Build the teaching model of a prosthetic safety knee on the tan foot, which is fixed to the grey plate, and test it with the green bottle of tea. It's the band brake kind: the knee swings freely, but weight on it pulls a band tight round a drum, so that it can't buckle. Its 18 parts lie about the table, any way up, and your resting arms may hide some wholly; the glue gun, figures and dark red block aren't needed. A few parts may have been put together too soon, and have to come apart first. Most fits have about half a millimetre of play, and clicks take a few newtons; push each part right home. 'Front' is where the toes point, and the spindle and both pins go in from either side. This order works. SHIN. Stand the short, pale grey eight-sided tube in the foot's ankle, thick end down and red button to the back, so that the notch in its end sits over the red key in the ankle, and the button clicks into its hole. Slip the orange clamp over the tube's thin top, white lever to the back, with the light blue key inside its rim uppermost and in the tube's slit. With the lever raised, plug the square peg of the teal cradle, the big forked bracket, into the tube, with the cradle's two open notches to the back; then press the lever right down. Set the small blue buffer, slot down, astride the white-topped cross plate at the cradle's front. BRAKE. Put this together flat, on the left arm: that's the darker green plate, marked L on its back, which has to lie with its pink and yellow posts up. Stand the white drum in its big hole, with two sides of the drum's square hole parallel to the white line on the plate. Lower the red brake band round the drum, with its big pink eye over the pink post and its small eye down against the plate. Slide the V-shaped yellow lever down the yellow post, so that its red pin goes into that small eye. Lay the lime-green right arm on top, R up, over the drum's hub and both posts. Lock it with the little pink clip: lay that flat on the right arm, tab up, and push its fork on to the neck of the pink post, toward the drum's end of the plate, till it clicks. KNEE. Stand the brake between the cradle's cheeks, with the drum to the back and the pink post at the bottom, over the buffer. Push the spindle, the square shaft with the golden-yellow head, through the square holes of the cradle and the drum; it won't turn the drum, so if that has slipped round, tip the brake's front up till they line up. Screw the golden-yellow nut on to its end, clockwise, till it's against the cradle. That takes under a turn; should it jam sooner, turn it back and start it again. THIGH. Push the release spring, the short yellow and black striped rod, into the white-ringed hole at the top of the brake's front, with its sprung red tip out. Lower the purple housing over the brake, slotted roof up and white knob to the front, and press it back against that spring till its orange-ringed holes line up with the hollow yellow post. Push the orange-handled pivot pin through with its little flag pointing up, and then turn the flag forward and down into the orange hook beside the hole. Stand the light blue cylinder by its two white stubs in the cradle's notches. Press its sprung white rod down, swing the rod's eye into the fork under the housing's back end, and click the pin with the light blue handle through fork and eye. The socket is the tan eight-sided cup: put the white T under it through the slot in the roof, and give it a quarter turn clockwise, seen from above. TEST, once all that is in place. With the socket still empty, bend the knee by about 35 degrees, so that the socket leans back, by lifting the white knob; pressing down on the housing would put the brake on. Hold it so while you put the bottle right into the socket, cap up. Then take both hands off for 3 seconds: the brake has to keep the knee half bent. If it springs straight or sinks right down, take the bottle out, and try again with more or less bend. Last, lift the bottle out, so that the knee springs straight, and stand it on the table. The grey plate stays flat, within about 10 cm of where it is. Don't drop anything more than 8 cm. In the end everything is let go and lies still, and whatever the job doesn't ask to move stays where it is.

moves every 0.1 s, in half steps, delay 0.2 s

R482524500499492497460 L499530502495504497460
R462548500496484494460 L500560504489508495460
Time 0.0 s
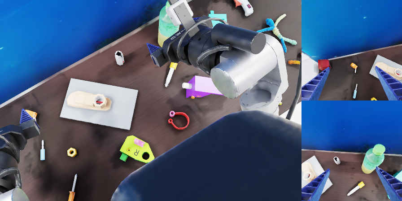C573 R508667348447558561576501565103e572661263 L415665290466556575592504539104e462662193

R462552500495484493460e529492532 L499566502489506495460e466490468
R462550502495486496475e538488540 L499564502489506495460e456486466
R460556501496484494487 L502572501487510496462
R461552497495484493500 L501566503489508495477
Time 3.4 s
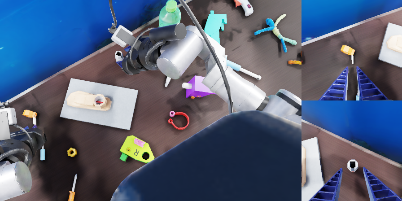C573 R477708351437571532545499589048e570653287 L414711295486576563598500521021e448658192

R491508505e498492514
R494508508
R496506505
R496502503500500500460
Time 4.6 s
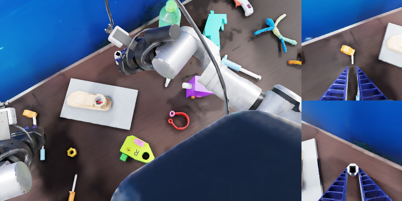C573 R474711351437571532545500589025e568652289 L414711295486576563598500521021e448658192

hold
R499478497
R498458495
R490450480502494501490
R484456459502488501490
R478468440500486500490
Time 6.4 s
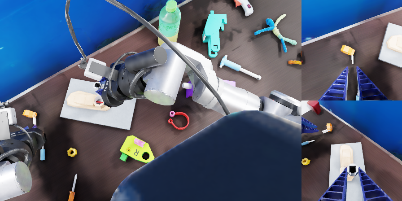C573 R463695320431571514521500598025e569654286 L414711295486576563598500521021e448658192

R496508489500496500490
R494510488
R494508488
R494508488
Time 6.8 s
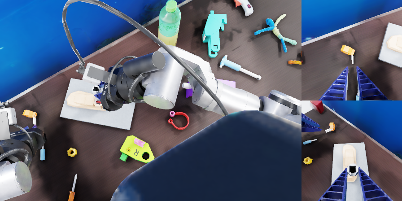C573 R462696317430571513518500598025e569653286 L414711295486576563598500521021e448658192

R494508488500496500490
R495504491e503496508
R497500496
hold
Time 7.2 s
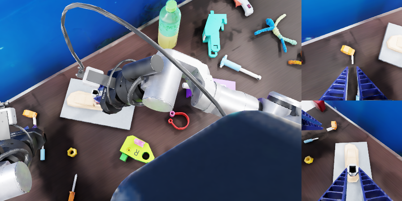C573 R461698315431571512517500599025e569654285 L414711295486576563598500521021e448658192

hold
hold
R498500499
R498502499499502502490
R498504499
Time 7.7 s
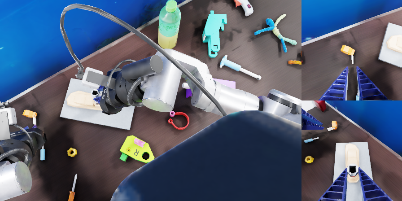C573 R461698315430571511516500599025e569653286 L414711295486576563598500521021e448658192

R501508498
R501508498
R501510498
R498510499
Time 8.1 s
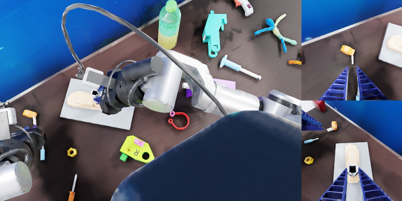C573 R461699315430570512517500599025e569653286 L414711295486576563598500521021e448658192

R498510499
R499510497
R500500500
R500500500
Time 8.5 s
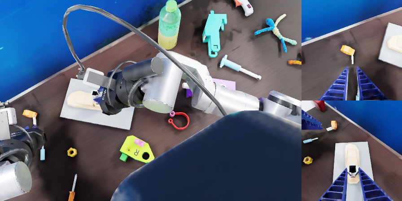C573 R461699315430570512517500599025e570654286 L414711295486576563598500521021e448658192

hold
hold
R500502500
R500504500
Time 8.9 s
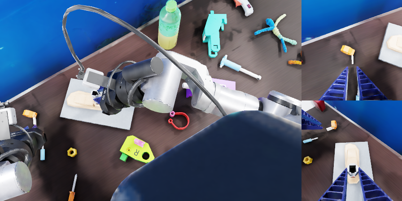C573 R461700315430570512517500599025e569654286 L414711295486576563598500521021e448658192

R500508500
R500510500
R500500500
R500500500
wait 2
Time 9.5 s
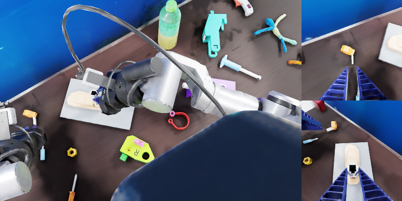C573 R460700315430570512517500599025e569654286 L414711295486576563598500521021e448658192

hold
R500502500
R500504500
R500508500
R502510501
R500500500
R500500500
hold
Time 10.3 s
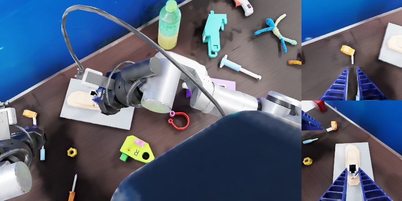C573 R460700315430570512517501599025e569654286 L414711295486576563598500521021e448658192

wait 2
R500502500
R500504500
R500506500
R500508500
R502510501
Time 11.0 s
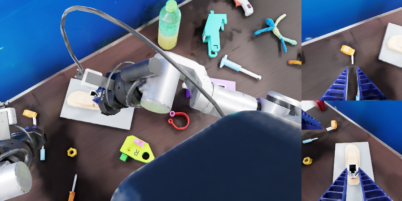C573 R460700315430570512517501599025e569654286 L414711295486576563598500521021e448658192

R502510501
R502510501
R500500500
hold
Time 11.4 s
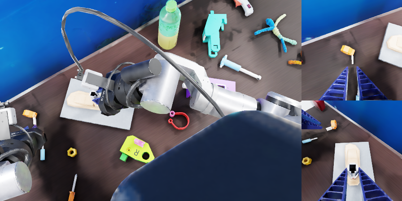C573 R460701315430570512517500599025e569654285 L414711295486576563598500521021e448658192

hold
hold
hold
R500504500
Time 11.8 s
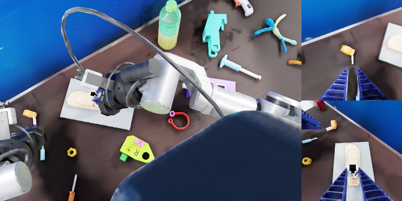C573 R460701315430570512517500599025e568654285 L414711295486576563598500521021e448658192

R500506500
R500508500
R500500500
hold
hold
hold
R500504500
R500506500
R500508500
R500500500
hold
R503500499
hold
R500502500
R500504500
R500506500
R500510500
R500500500
hold
R503500499
R503500499
R500502500
R500504500
R500506500
R500510500
R500500500
hold
R501500498
R503500499
R500502500
R500504500
R500506500
R500510500
R500500500
hold
R501500498
R503500499
R500502500
R500504500
R500506500
R500510500
R500500500
hold
R501500498
R503500499
R500502500
R500504500
R500506500
R500510500
R500500500
hold
R501500498
R503500499
R500502500
R500504500
R500506500
R500510500
R500500500
hold
R501500498
R503500499
R500502500
R500504500
R500506500
R500510500
R500500500
hold
hold
hold
R500504500
R500506500
R500508500
R500500500
hold
hold
hold
R500504500
R500506500
R500500500
hold
hold
hold
R500504500
R500504500
R500500500
hold
hold
hold
R500502500
R503502499
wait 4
R500498500
R499492502
R499492502
R499494502
R497494501
R497494501
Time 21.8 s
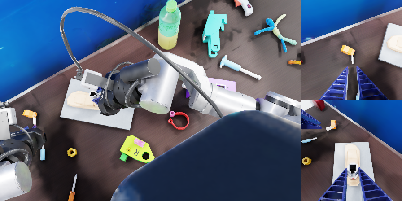C573 R460701315430571512517500599025e568654286 L414711295486576563598500521021e448658192

R497494501
R499494502
R499494502
R497494501
R500494500501500507490
R502494501503500512490
R502492501503500517490
R502492501503500517490
R504492502502500514490
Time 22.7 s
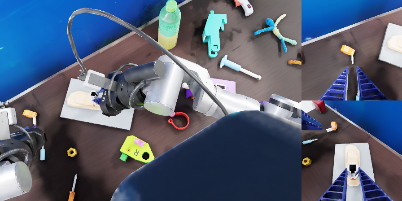C573 R460701315427567512517500599025e571655284 L414711295486576563598500521021e448658192

R502492501502500514490
R501498503502500510490
R499502502
R497502501
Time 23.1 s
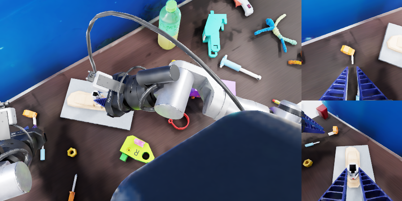C573 R461701315421560513517501599025e576655281 L414711295486576563598500521021e448658192

R497502501
R497502501
R497504501
R497504501
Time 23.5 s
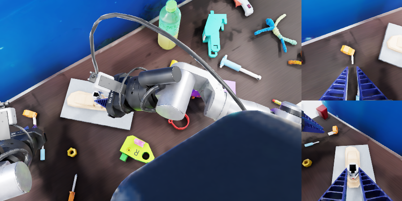C573 R461702315420559513517501598025e576656281 L414711295486576563598500521021e448658192

R497504501
R496504503
R500500500
hold
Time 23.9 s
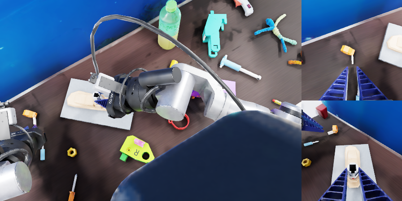C573 R461703315420559513517501599025e576656280 L414711295486576563598500521021e448658192

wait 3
R499502502
R497504501
R497506501
R500500500
hold
R500498500
R500500500
hold
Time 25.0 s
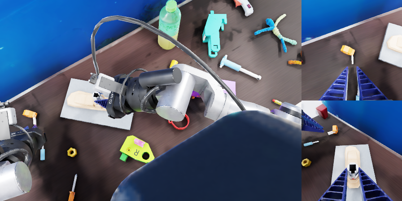C573 R461703315420558513517501599025e577656280 L414711295486576563598500521021e448658192

R500504500
R500506500
R500500500
hold
R500500500
R500500500
R503500499
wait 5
R500504500
R500506500
R500508500
R500500500
hold
hold
hold
R500502500
R497504501
R497508501
R500500500
hold
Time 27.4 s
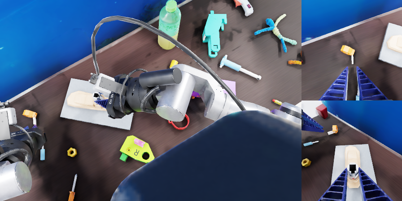C573 R461703315420558513517501599025e577656280 L414711295486576563598500521021e448658192

hold
hold
R497502501
R497504501
R497508501
R500500500
hold
hold
hold
R497502501
R497504501
R497508501
R500500500
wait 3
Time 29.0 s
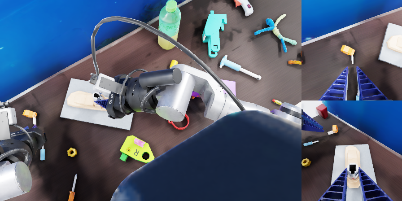C573 R461703315420558513517501599025e577656280 L414711295486576563598500521021e448658192

R497504501
R496506503
R497508501
R500500500
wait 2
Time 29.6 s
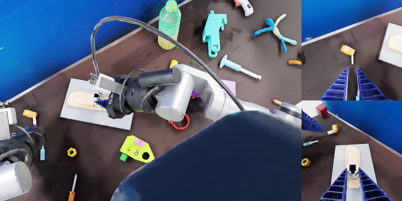C573 R461704315420558513517501599025e576656280 L414711295486576563598500521021e448658192

hold
R500502500
R498504499
R497506501
R500500500
hold
R500498500
R500498500
R500502500
hold
R500506500
R500508500
R500500500
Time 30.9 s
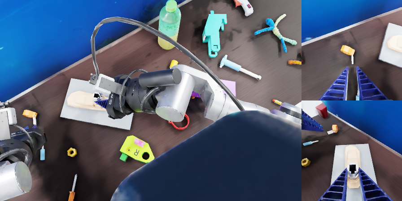C573 R461704315420558514517501599025e576656280 L414711295486576563598500521021e448658192

R500500500
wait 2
R500504500
R498506499
R498506499
R500506500
R500504500
R500504500
R500504500
R500504500
R500504500
R500504500
R500506500
R500506500
R500506500
R500506500
R500506500
R500506500
R500506500
R500506500
R500506500
R500506500
R503506499
R504506500
R503506499
R503506499
